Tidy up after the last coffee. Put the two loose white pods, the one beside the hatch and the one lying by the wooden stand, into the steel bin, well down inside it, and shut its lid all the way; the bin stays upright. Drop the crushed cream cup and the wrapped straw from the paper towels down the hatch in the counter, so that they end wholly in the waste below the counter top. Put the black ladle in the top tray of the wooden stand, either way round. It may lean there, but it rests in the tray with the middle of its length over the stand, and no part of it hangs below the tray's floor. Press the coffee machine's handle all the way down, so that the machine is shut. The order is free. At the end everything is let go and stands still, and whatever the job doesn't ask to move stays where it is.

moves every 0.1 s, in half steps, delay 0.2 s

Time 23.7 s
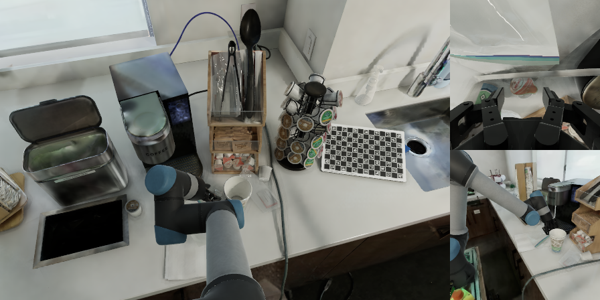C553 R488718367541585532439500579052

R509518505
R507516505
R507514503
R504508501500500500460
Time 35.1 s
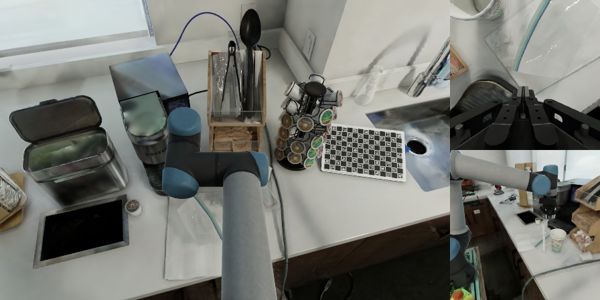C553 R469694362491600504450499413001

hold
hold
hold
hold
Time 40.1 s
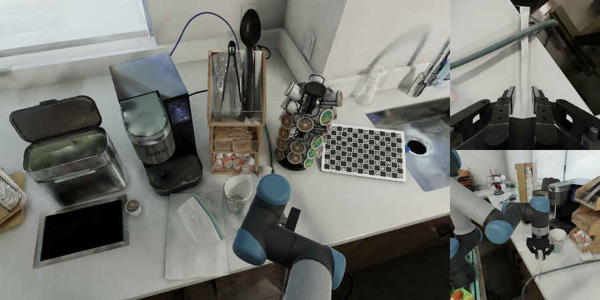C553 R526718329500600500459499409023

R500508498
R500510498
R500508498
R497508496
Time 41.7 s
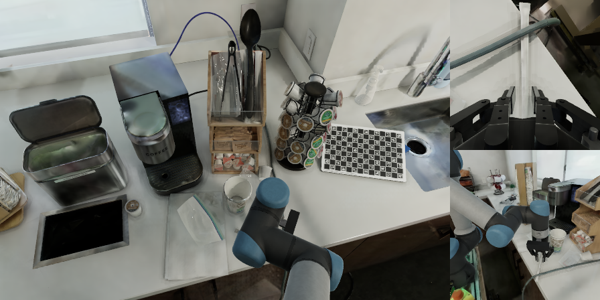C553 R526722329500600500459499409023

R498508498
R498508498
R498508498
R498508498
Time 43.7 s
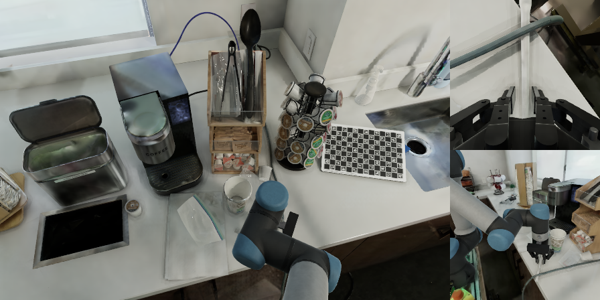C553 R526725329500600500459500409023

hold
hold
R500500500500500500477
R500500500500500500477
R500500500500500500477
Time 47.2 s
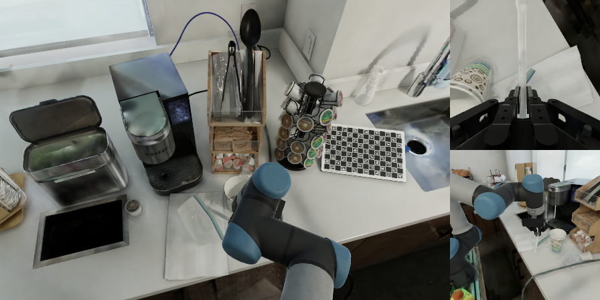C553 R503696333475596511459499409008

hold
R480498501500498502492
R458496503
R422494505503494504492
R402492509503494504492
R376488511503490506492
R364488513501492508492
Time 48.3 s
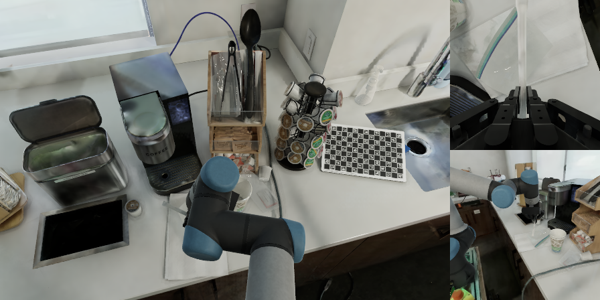C553 R470692336468594511466500406008

R354500511501490508492
R353504509501490508492
R355508509501490506492
R355512509501490506492
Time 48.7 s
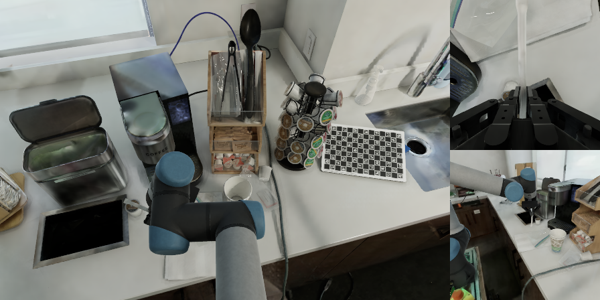C553 R443691338463592510472500404008

R355516507501490508492
R355520505501490508492
R355524505501490508492
R355526505501490506492
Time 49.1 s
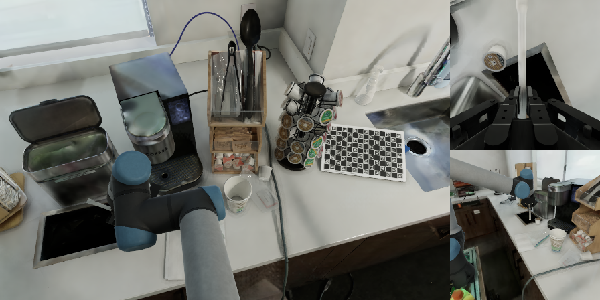C553 R417692339459591509478500402008

R361546504501490506492
R369564505501490508492
R401586503501490508492
R425594503501492506492
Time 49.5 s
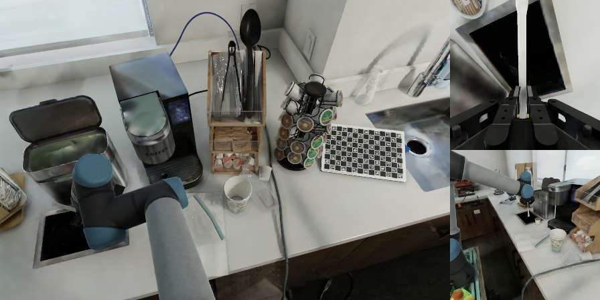C553 R391697340454589508485501401008

R460584501501494504492
R472572501
R490540500
R496524499
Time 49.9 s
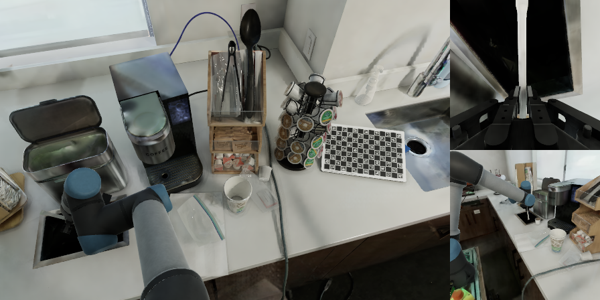C553 R379711340450587507489501401008

R502510498
R502510498
R502510498498498500521
R502506500498498500521
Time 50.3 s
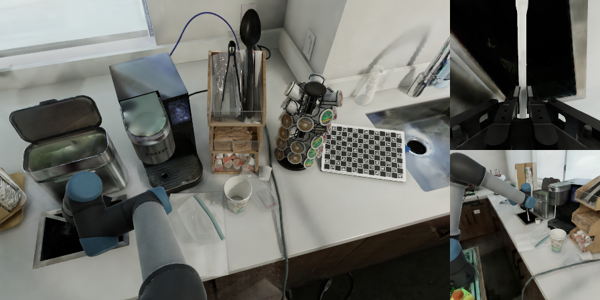C553 R378714340450586506490501401008

R500504500498498500521
R500502502500500500512
hold
hold
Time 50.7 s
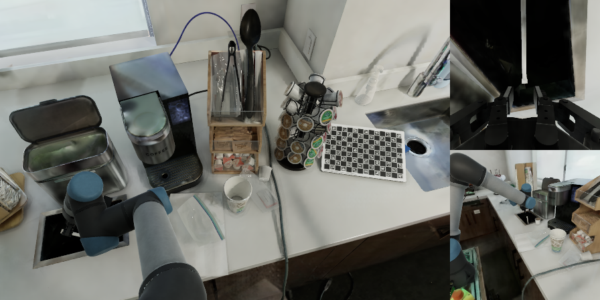C553 R378715340450586505491500400029

hold
hold
hold
hold
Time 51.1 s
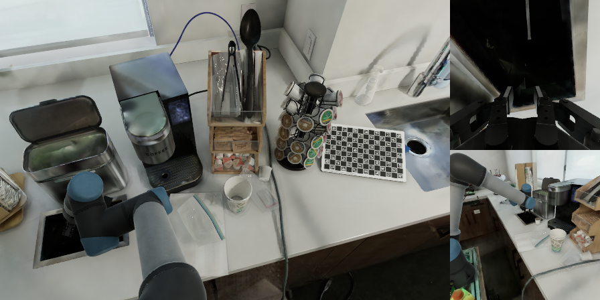C553 R378715340450586505491501400029

R513498504497508496500
R524494508495516493500
R541488515490532488509
R552482517489540486509
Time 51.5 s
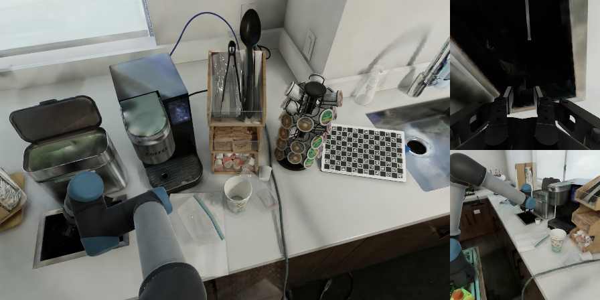C553 R379715340451587506488500401029

R565476523486550480515
R573474526484554478507
R578472527482560477514
R577472525484560476508
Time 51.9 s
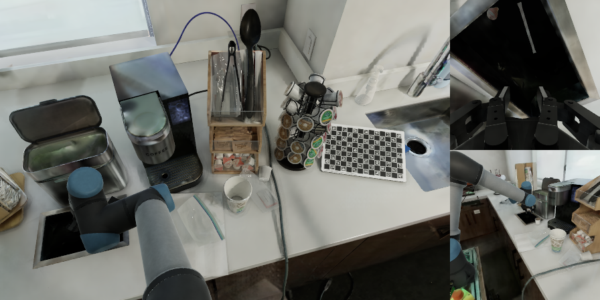C553 R388713343462592509463494407041

R577470525484560476515
R578470527484560476507
R578468527484560478514
R578468527484560476507
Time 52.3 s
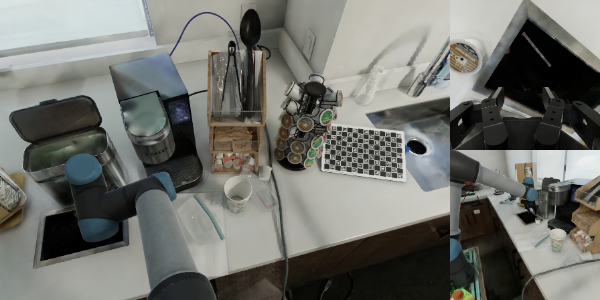C553 R402710348480598509431492428055

R575486525484552480513
R573504524487548482506
R556528517492528489506
R539538512497516492500
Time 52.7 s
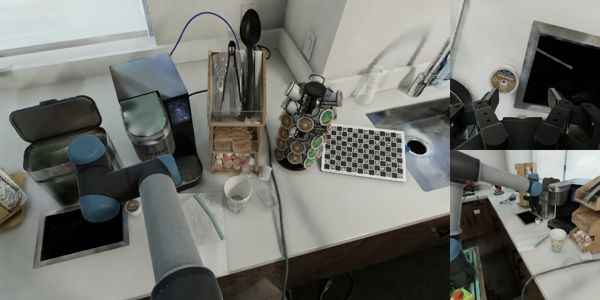C553 R414707352495600503411497455066

R517528505
R509514503
hold
hold
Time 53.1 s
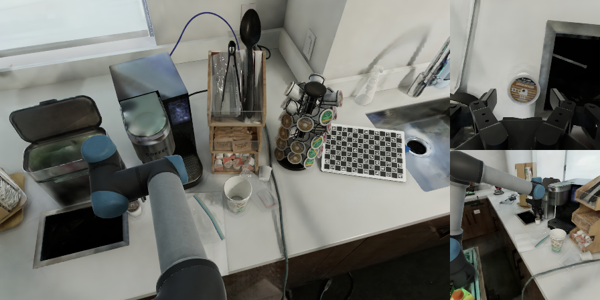C553 R422712354500600500406500467071

R502508500
R500514500
R500520500
R500520500
R502518500
R502516500
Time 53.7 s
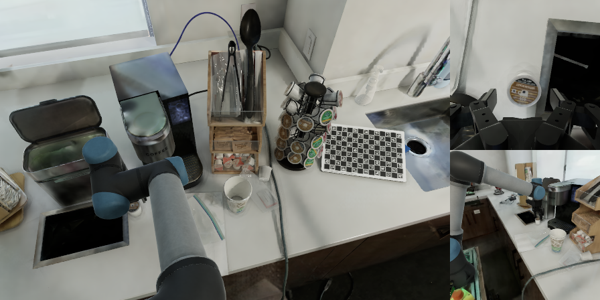C553 R422714355500600500406500467071

R502510498500500500460
R500506498500500500460
R500502498500500500460
R500500500500500500460
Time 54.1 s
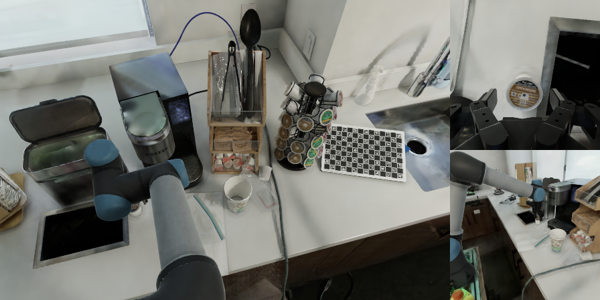C553 R422717355500600500406500467063

R500500500500500500460
R500500500500500500460
R500502500500500500460
hold
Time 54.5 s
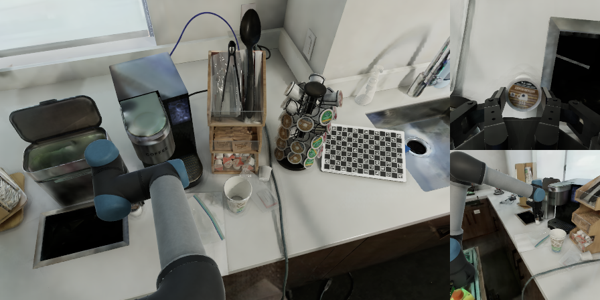C553 R422717355500600500406500467046

R500480498
R500458498
R493420497502500502490
R487398496
R470374489507500503490
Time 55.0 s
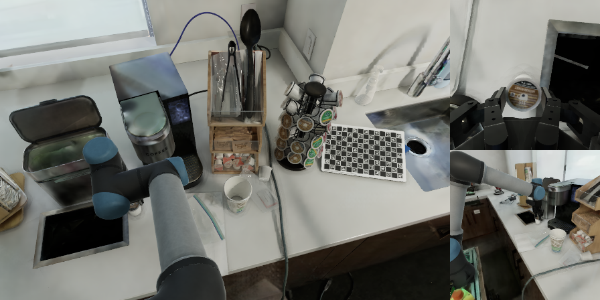C553 R422713354501600499406500467046

R456366483509500503490
R443362475513500502490
R439364474513500504490
R431368479515500504490
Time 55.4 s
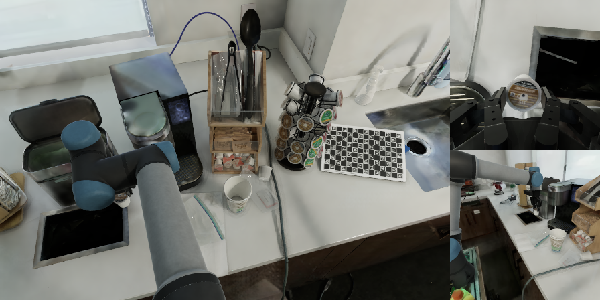C553 R418696353499600502406500467046

R427370488515500504490
R414380509515500504490
R405392527513500504490
R397416552513500504490
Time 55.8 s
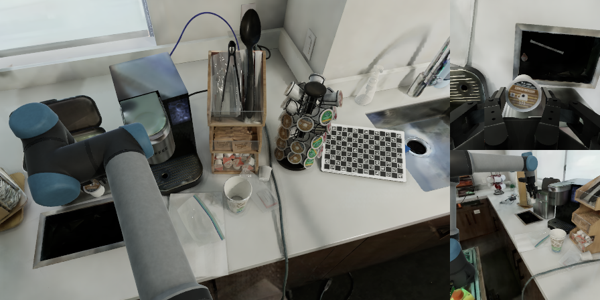C553 R405671350498599511405501467046

R396432567513500504490
R396450579513500502490
R396456581513500502490
R416492576506500501490
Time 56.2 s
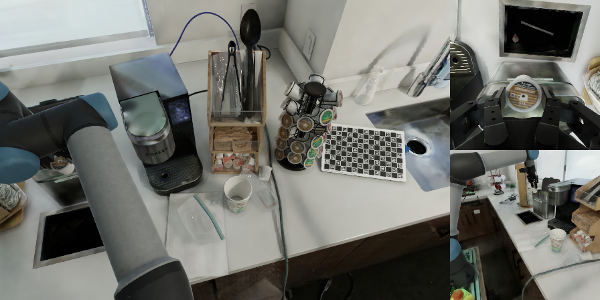C553 R387656359495598518405502468046

R437524568500500500490
R465548547493500497490
R481544532493500497490
R494526511
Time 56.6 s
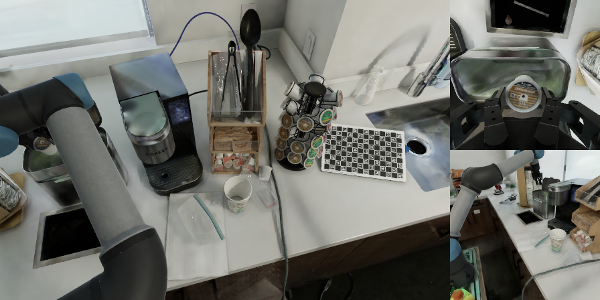C553 R373656373495598521405502468046

R497510505
hold
hold
hold
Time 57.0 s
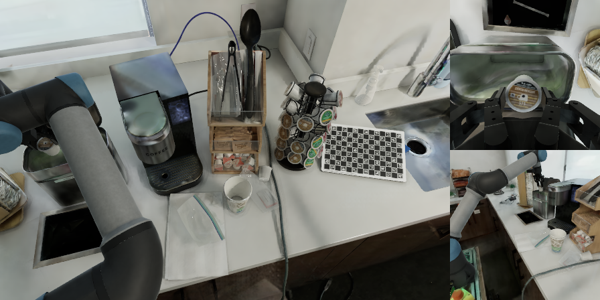C553 R372660376496598519405503468046

R499522504496500499490
R497546509493498497490
R498582513487498496490
R498602513485498495490
R502616510481500493490
R503620506483500493490
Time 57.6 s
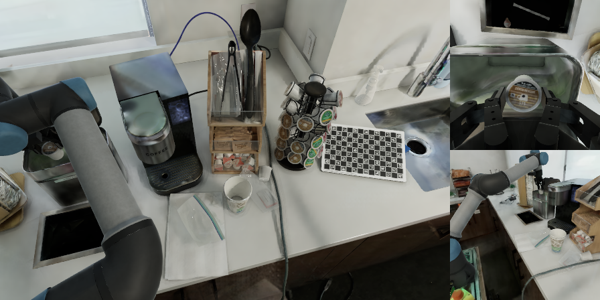C553 R371669377498599514406503467046

R505614503487500496490
R504610501489500498490
R504590501493500497490
R502572502495502497490
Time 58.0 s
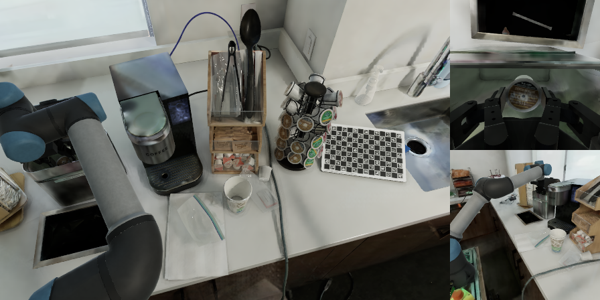C553 R371690378501600504406503466046

R502554502
R502546500
R502526498
R500510500
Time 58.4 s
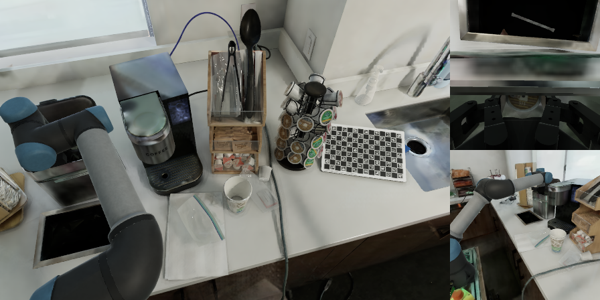C553 R372703378503600501406503467046

R500498500500500500514
R500498500500500500514
R500498500500500500514
R500498500500500500511
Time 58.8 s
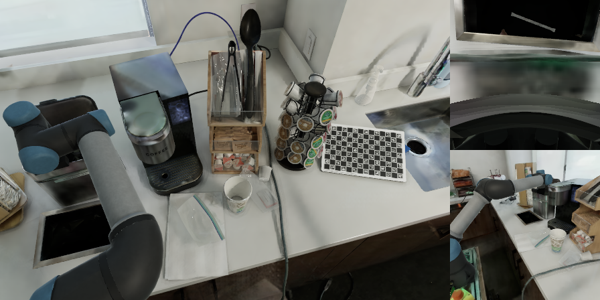C553 R372705378503600501406503467048

hold
hold
hold
hold
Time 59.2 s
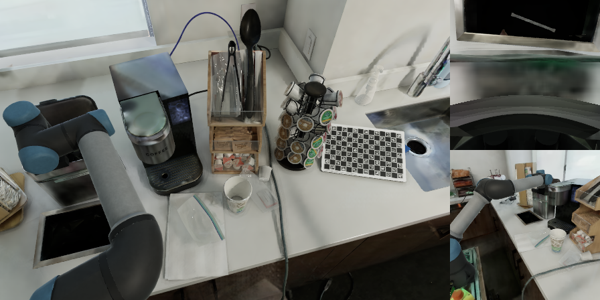C553 R372705378503600501406503467060

R500476500500498502500
R500452500
R498414500505500503500
R498390502509500503500
R498366500513500504500
R497350496517498505500
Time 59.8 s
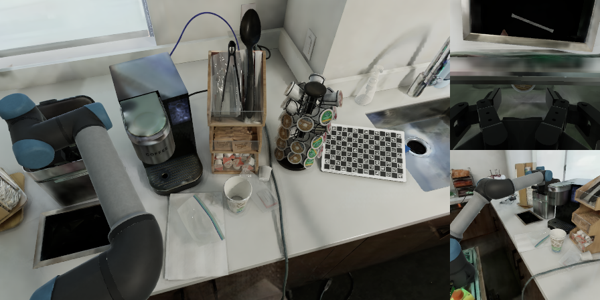C553 R372698378502600501406502466060

R500342486522500508500
R502342477524500510500
R530366452522494508500
R555390432519488505500
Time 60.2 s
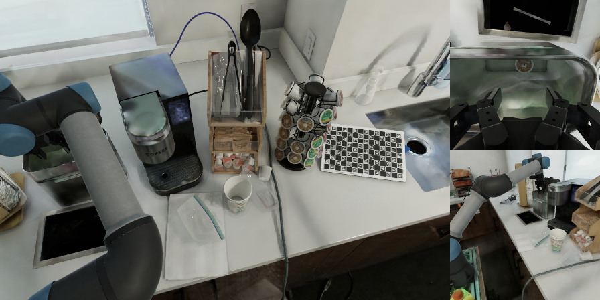C553 R372671377498599512406502467060

R587440408513482502500
R601466405508480501500
R617494405504478499500
R620492410506478497500
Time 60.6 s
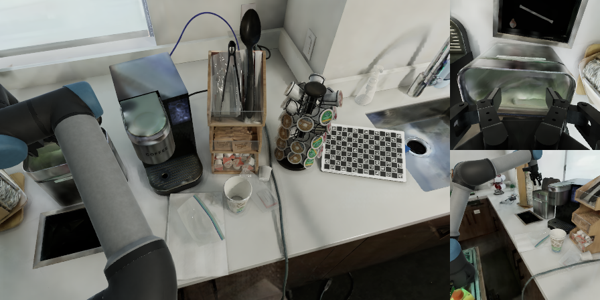C553 R382656365494597522408503460060

R628498421506478499500
R632502430506476499500
R639510447504476499500
R641512457504476497500
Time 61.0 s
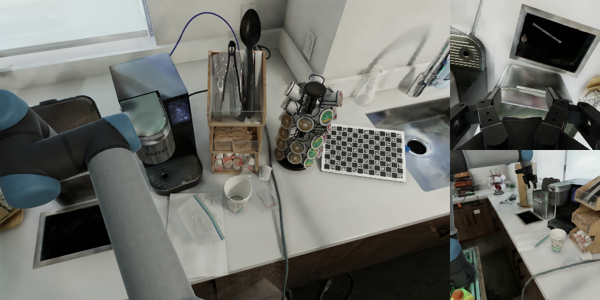C553 R404656349492597523415506448060

R645518473504478497500
R647520479504478497500
R646522487504478499500
R647522491504478499500
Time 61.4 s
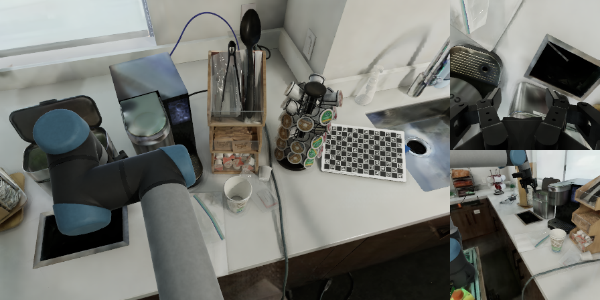C553 R429659342490597524424508436060

R646522501506478499500
R647524507506476497500
R645524519506476497500
R645524526504476497500
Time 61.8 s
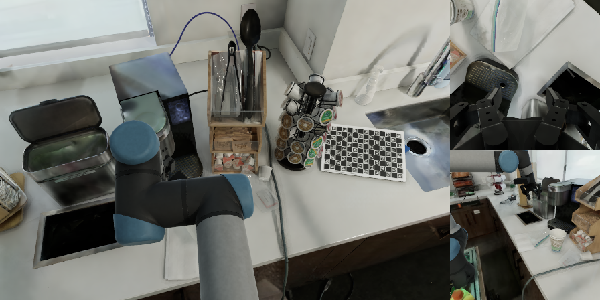C553 R456664341487596524434510426060

R641522539504478497500
R637522543504478497500
R635522554504478497500
R634522560504478497500
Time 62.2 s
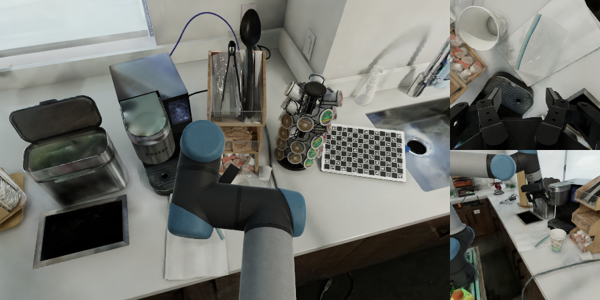C553 R482668347486596525446513417060

R633522566504476497500
R631524567504478497500
R631524567504478499500
R631526565504478499500
